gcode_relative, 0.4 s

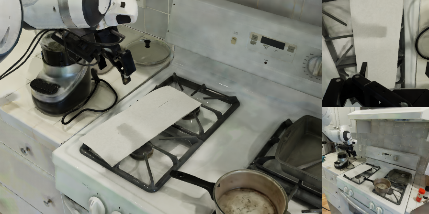R 466 367 203, 16 3 -99, -17 99 0, 85. Camera 66 -388 804, 45 62 -64, 81 -58 0

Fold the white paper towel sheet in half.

G91 G1 X-53.2 Y-23.6 Z53.3 A0.7 B-3.7 C0.0 S85.3
